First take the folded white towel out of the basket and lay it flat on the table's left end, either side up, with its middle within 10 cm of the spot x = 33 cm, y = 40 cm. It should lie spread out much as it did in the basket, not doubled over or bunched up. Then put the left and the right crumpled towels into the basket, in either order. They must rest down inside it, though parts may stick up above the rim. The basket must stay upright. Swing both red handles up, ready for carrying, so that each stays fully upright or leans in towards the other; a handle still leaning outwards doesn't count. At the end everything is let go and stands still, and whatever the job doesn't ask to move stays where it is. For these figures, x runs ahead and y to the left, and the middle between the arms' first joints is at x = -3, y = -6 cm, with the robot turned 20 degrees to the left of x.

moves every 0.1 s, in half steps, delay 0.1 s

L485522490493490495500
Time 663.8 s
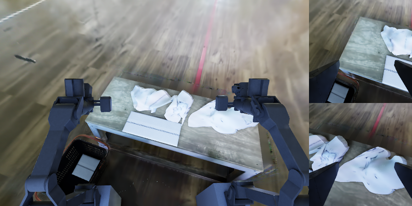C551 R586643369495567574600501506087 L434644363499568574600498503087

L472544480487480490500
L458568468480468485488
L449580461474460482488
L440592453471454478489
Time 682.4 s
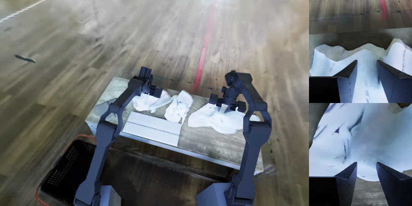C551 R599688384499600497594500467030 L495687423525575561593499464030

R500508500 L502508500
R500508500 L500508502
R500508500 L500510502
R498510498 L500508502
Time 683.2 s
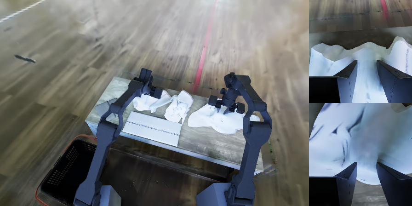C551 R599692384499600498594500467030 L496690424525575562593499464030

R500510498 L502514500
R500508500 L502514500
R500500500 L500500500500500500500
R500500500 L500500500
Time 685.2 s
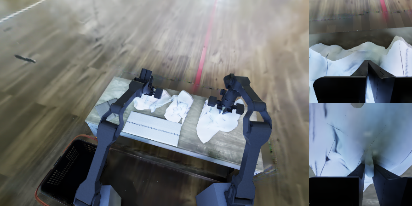C551 R599694384499600498594500467007 L496690424525574562593499463000

hold
hold
hold
L500488500500500500522
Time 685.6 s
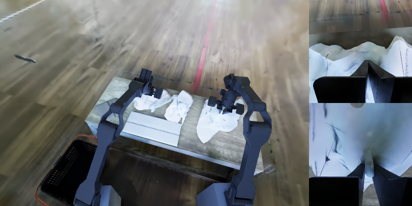C551 R599694384499600498594500467007 L496690424525574562593499463000

L500474500500500500522
L500480500500500500540
L500490500502500500521
L500496502502500498512
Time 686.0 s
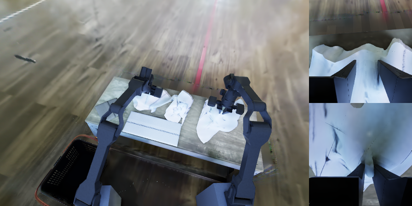C551 R599694384499600498594500467007 L496688424525575562593499464041

hold
hold
L502496500
hold
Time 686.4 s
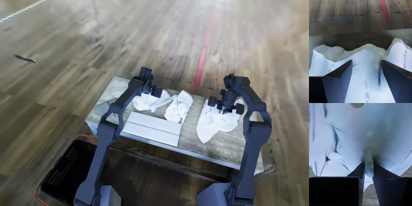C551 R599694384499600498594500467007 L496688424525574562593499464045

hold
hold
hold
hold
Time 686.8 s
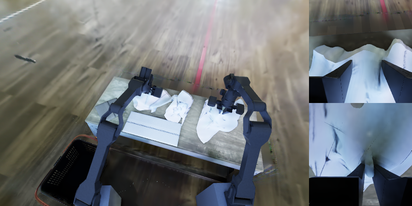C551 R599694384499600498594500467007 L496688425525574562593499464045

L500502498
L498506500
L502510498
L500510500
L500510500
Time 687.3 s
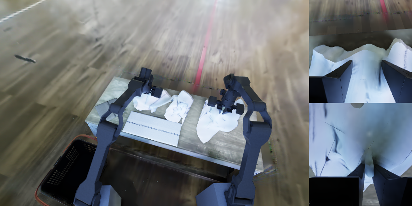C551 R599694384499600498594500467007 L496689425525574563593499464045

L500510500
L500510500
L500512498
L500512498
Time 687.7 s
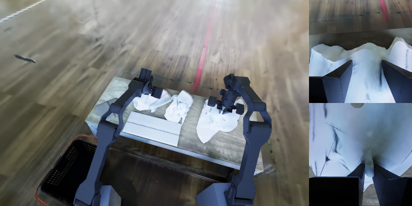C551 R599694384499600498594500467007 L496690425525574563593499464045

L500512498
L500516498
L500518498
L500516498
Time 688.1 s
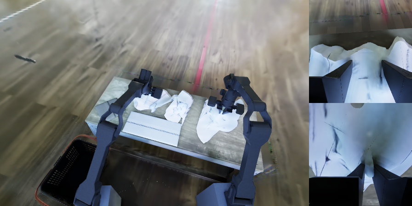C551 R599694384499600498594500467007 L496690425526573564593499464045

L500518498
L500500500500500500500
L500500500
L500506500
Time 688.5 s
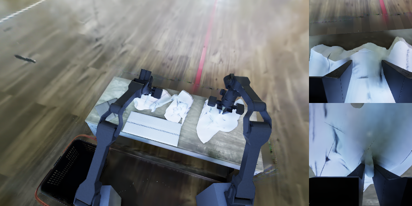C551 R599694384499600498594500467007 L496690425526572564593499464045

L500504500
L500506498500500500460
L500506498500500500460
L500508498498500502470
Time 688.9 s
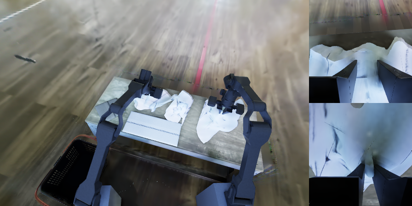C551 R599694384499600498594500467007 L497690425527572564593498463020

L498506500498500502492
hold
hold
hold
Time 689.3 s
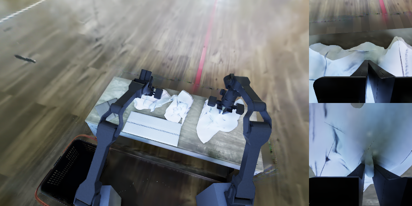C551 R599694384499600498594500467007 L497691425526573564593498463000

hold
hold
hold
hold
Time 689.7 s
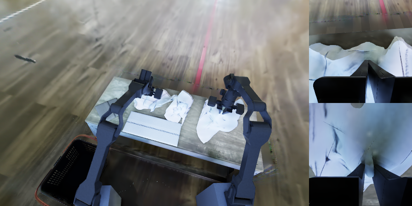C551 R599694384499600498594500467007 L497691425526573564593498463000

hold
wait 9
L499490494500500500514
L500480486498500500511
L500478474492500503523
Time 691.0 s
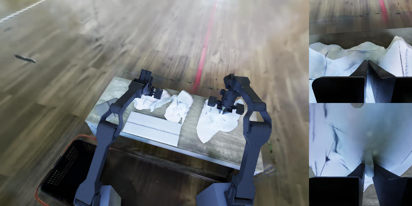C551 R599694384499600498594500467007 L496690424526573563593499463008

L501480466487502504508
L503484464485502506513
L503492466485502506500
L503496480492502503505
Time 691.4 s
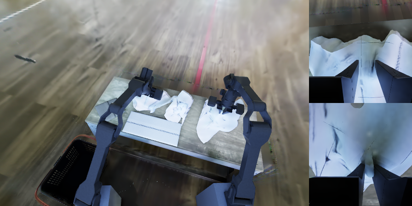C551 R599694384499600498594500467007 L496688418523580556593499463028

L501496494
L502492502
L500494502
L502494500
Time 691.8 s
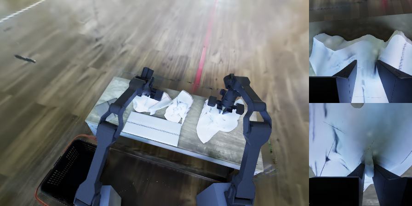C551 R599694384499600498594500467007 L496688416523582553593499462031

L502494500
L502496500
L500496500
hold
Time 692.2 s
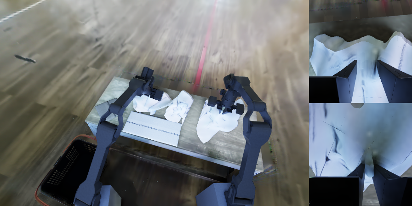C551 R599694384499600498594500467007 L496688416523581553593499462031

hold
hold
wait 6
L500502502
L500506502
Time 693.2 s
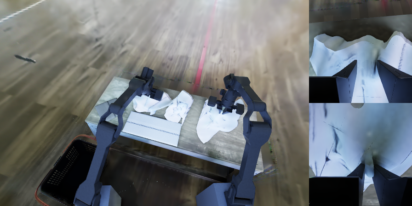C551 R599694384499600498594500467007 L496688416523581553593499462031

L502508502
L500512502
L500510502
L500510502
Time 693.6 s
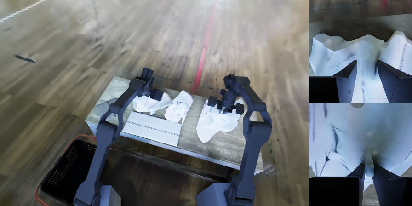C551 R599694384499600498594500467007 L496689416523581554593499462031

L502510502
L502512502
L502512500
L502510502
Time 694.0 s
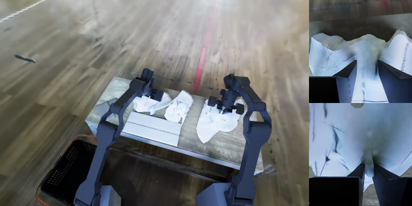C551 R599694384499600498594500467007 L496690417523581554593499462031

L500512502
L502512500
L502516500
L500500500
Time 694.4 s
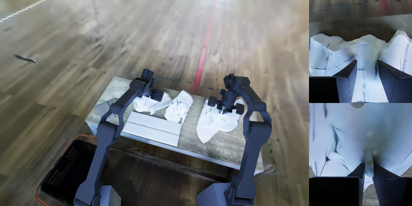C551 R599694384499600498594500467007 L497691417523580555593499462031

L500500500
L500504500
L500504500
hold
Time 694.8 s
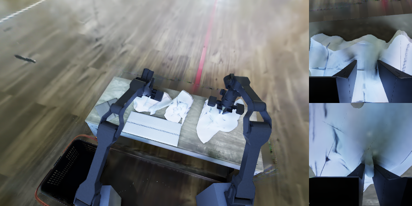C551 R599694384499600498594500467007 L497691417523581554593499462031

L500506500
L500504500
hold
L500504498
L500504498
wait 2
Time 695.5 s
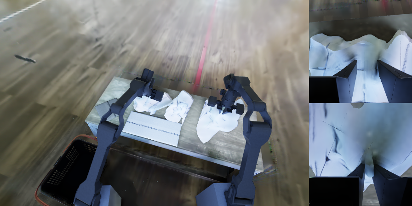C551 R599694384499600498594500467007 L497691417523581554593499462031

hold
L500502500499500494500
L498504502498500488500
L500504500496500485500
L498504500494500487500
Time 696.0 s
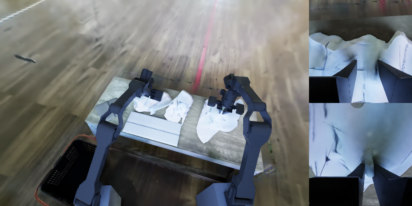C551 R599694384499600498594500467007 L497691417527580553592493462031

L498504500494500487500
L500504500494500485500
L500506498494500485500
L500506500494500487500
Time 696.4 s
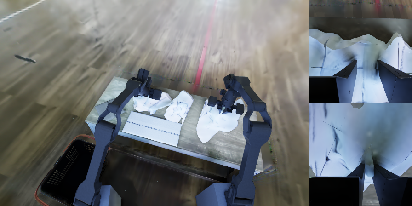C551 R599694384499600498594500467007 L497691418534579551592485463031

L500506500495500493500
hold
L500500500
L500500500
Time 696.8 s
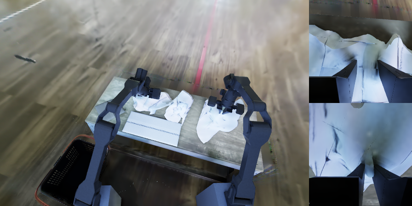C551 R599694384499600498594500467007 L497692418538578549591478464031

L498500500
hold
hold
L500500500500500500469
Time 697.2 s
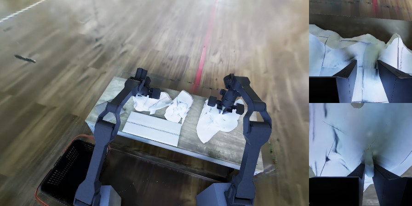C551 R599694384499600498594500467007 L497691418538579549591478464031

L498500502500500500469
L498500500500500500484
L498500500502500500491
L498502500500498500491
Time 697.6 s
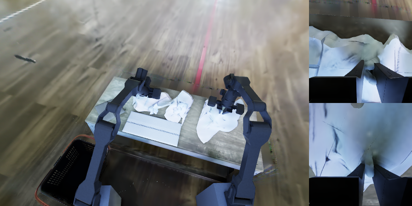C551 R599694384499600498594500467007 L497691417539578548590478463010

L500500502500500500491
hold
hold
hold
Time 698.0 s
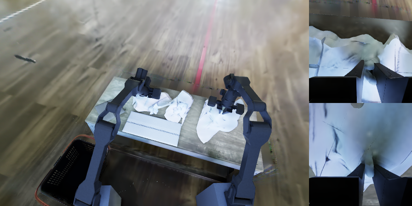C551 R599694384499600498594500467007 L497691417539578548590478464010

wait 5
R497488490 L499480496506500503491
R495478479 L495460495511498506491
R489476462500504500493 L495428493519498509491
R486476452500508500493 L495404491523498511492
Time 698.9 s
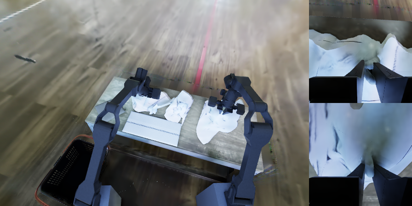C551 R598691382499600498594500467007 L496688417536578551591482464008

R482484437500514500493 L492386485525498511493
R479492431500516500493 L485384480523496511494
R478496424500518500493 L474384468519496509494
R480496423500520500493 L463386459515494506494
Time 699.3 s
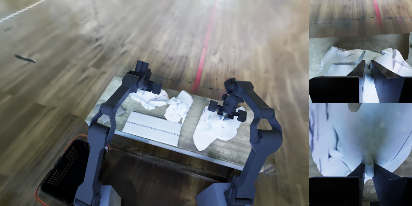C551 R594689369499600497591500458007 L494668414529572563593495463007

R478500422500520500493 L445402446504490503494
R480502425500518500493 L430416436496486499494
R483508435500514500493 L411436427486480496494
R483510445502510500493 L402454422480476495494
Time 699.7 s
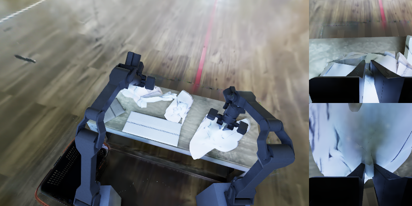C551 R590688354499600497585499447007 L482650403522572565595497470006

R489516462502506500493 L388468418475468494494
R494518473 L380480417470462496494
R498510488500500500528 L379488415471458492494
R499502496500500500528 L379492415473456492494
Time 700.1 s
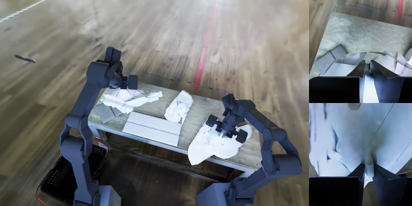C551 R588691347499600497583500444007 L462645390512582556599492491006

R500498500502500500524 L379500415477452491494
R500498500 L381506413481450491494
L381516413485446490494
L383522415487444490495
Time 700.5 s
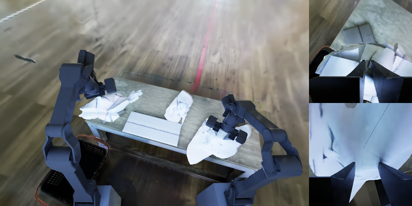C551 R588692346499600498583500444035 L437645372500591542596488526006

R500480502 L388528418487444490495
R502464500 L390534420487446490495
R511438493506486497500 L399544426487448490495
R518424484511474493500 L409550431485452490495
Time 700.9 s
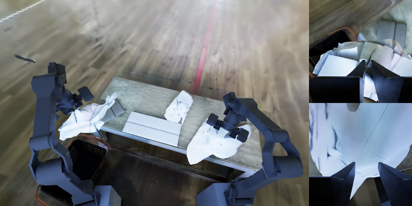C551 R588687346499600499583500445035 L411652353490595528575488565006

R531410478519464493500 L420562438484456488495
R540408471521460491500 L427568445486458488495
R557412469524466487500 L430576448484458486495
R569418469526476485500 L432578448484460486495
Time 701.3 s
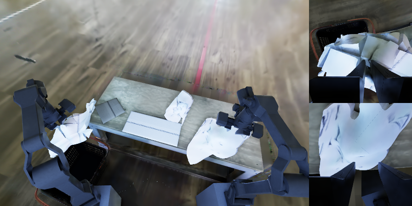C551 R595669342502599512594502466035 L395665341492599513550493586006

R585430471528496486500 L436574451486462488495
R597440473528512486500 L440570455486464488495
R608448475526532485500 L452556465489472490495
R614452477528544486500 L461542472493478493495
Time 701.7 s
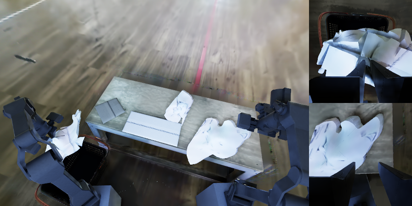C551 R613655336513595530594498466035 L383681331499600500526500597006

R612458479528548486500 L479518489496488497495
R608460481526546487500 L492502499
R585470483519534491500 L499494504
R566476489515526492500 L500494502
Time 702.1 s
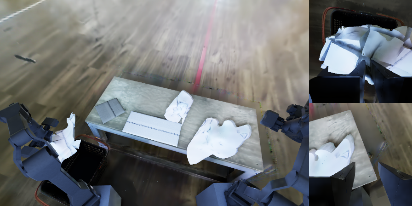C551 R633648333530587539581499441035 L380685328502600497518503598006

R533488496508514497500 L500494502
R510494497502506498500
hold
hold
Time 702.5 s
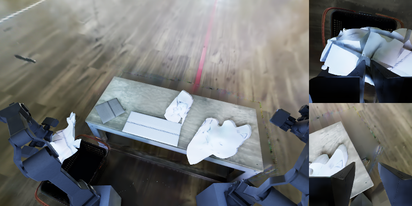C551 R641645331537583541573501431035 L380685328502600497518502598006

hold
hold
hold
hold
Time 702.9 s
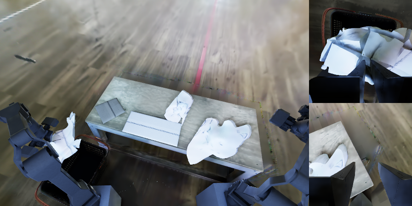C551 R641645331537583540573500432035 L380684328502600497518502598006

hold
hold
hold
hold
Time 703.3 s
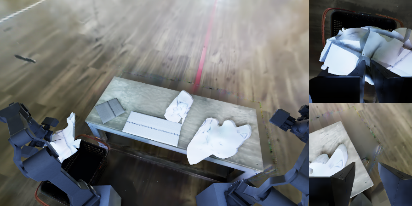C551 R641645331538583540573500431035 L380684328502600497518502598006

hold
hold
hold
hold
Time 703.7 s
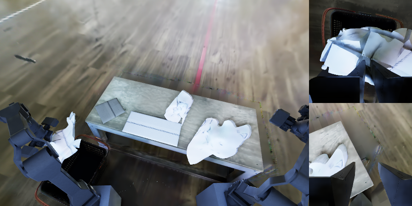C551 R641645331538583540573500431035 L380684328502600497518502598006

hold
hold
hold
hold
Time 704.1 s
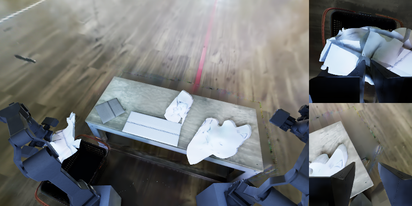C551 R641645331538583540573500431035 L380684328502600497518502598006

hold
hold
hold
hold
